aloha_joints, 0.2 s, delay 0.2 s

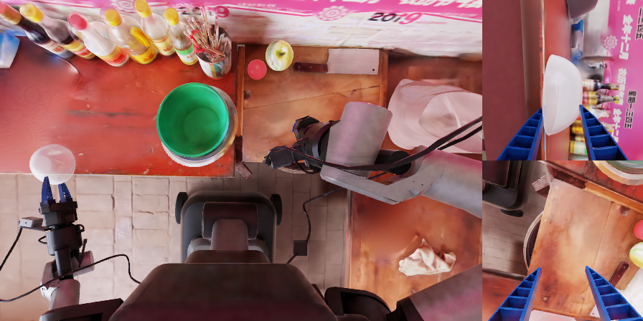R joints -101 -75 95 -124 88 -68 51, 315 -194 190, 3 1 -100, 94 34 4, 62. L joints 31 34 1 -57 21 -55 -22, 185 553 26, 95 25 -16, 16 5 99, 46. Camera 306 -4 827, -6 -5 -100, 1 -100 5
[0.538, 0.595, 0.024, -1.003, 0.364, -0.952, -0.390, 0.45, -1.755, -1.308, 1.653, -2.166, 1.529, -1.182, 0.886, 0.61]

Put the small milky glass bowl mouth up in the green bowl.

[0.590, 0.605, 0.057, -1.105, 0.381, -0.926, -0.378, 0.26, -1.755, -1.308, 1.653, -2.166, 1.529, -1.182, 0.886, 0.62]
